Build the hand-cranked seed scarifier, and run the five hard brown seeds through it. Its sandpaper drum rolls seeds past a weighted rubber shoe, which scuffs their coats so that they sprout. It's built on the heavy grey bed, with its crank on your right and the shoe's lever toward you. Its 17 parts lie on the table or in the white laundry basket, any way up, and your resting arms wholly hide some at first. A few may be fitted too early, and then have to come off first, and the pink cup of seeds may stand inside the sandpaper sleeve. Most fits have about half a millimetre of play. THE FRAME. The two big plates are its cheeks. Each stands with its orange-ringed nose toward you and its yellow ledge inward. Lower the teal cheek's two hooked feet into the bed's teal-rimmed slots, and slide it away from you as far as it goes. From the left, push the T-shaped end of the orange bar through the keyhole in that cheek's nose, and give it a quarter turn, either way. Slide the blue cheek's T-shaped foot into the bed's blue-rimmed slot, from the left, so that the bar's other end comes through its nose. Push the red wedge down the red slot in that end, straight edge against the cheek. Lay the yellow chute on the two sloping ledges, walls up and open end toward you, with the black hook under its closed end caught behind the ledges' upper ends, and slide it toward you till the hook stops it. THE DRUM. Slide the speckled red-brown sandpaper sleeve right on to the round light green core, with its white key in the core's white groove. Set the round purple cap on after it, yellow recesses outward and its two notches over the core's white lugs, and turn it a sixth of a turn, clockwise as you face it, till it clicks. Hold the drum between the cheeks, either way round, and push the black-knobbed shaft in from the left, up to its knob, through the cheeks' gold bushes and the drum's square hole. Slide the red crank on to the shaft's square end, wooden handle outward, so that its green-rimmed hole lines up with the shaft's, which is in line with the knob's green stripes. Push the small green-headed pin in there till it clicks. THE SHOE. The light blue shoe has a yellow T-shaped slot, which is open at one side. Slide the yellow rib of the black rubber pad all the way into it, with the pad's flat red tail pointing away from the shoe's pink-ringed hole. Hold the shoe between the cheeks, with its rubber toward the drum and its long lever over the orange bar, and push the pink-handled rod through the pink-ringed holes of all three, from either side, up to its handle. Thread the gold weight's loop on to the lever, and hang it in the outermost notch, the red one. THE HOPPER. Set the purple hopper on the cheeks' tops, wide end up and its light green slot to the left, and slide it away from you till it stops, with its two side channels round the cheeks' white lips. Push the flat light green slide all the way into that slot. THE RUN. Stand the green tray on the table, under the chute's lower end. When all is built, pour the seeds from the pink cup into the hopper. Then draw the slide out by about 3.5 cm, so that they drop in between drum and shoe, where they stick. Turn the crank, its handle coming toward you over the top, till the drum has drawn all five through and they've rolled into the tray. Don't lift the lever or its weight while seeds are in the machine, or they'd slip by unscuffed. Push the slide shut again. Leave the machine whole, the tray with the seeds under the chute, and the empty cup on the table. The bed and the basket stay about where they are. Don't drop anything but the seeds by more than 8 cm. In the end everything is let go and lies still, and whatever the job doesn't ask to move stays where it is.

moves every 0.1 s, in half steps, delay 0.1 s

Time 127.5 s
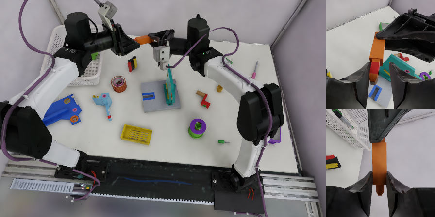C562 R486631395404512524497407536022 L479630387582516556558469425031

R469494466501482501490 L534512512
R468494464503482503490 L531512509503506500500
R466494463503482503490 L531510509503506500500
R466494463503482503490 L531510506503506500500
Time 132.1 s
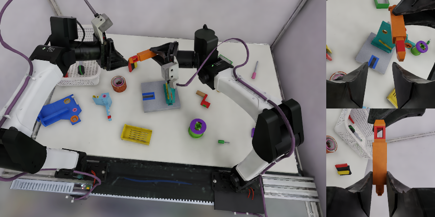C562 R487630371402514511489405530022 L469634367582540541553476419040

R531548492517534478490 L487544426483520525500
R533560479517534475490 L485542419483522531500
R533544493516532479490 L486534435486516525500
R533536496520530478490 L484534435486516525500
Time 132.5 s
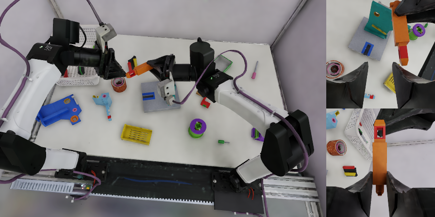C562 R485635360403521512483405525022 L468638358580550532548476416040

R537546498521532476490 L481534435486516525500
R538566485521532470490 L478536429484520527500
R530572476523530469490 L488538431484520527500
R527566488524530471490 L494540436484518524500
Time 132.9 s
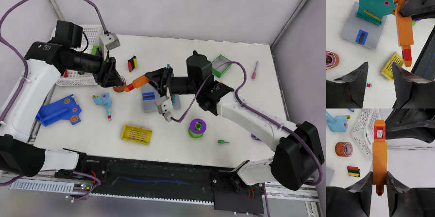C562 R485639350405527513476405517022 L466641351577559524544478413040

R531560506524530473490 L499540445486516520500
R524556530520532478490 L502538462489510514500
R518550547517532483490 L502538476490506510500
R512542555514532486490 L504540482489504508500
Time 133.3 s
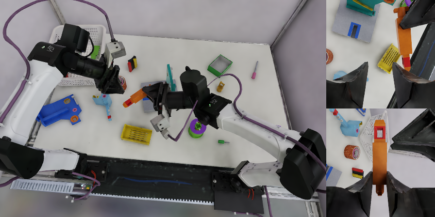C562 R483645343406532514469406510022 L468643346575564518540479411040

R511542559513532487490 L504540487490502507500
R512540561511530489490 L504536490489500506500
R514534562510530490490 L501532493490498504500
R515526564511530492490 L499528493490498504500
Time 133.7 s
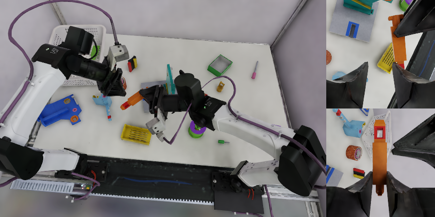C562 R480648343407535515467406510022 L469645345574565517539480410040

R512524564511530494490 L497526491490498504500
R509522564511528494490 L496526490487500504500
R512516564511528494490 L494526489487500504500
R516512562511528494490 L494526489487500504500
